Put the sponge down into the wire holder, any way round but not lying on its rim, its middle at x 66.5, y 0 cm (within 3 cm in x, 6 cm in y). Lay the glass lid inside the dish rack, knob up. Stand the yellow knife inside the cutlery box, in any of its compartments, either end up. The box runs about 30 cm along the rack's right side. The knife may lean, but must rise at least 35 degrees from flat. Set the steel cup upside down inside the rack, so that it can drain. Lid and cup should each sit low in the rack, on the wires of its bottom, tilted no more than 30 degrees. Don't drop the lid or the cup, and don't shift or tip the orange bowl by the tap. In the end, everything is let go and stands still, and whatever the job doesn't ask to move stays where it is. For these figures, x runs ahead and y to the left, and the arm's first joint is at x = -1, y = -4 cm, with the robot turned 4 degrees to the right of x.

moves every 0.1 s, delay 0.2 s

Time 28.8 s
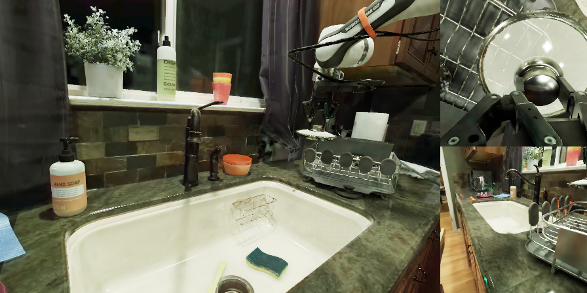C511 R602518468509597522401508508043e634430342

R537498497511499494490
R519493495508499497490
R506490496506499499490
R501489499505499499490
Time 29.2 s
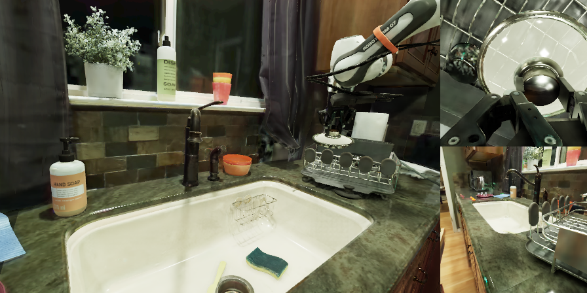C511 R619523471518593532402516509043e637428340

R501490500505500499490
R501491501505500499490
R501493501504500499490
R501496500
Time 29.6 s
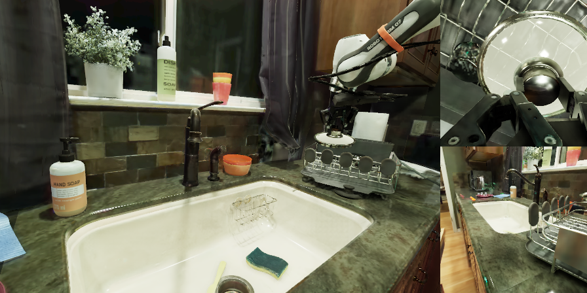C511 R620522470519592534402517509043e637427337

R501498500
hold
hold
hold
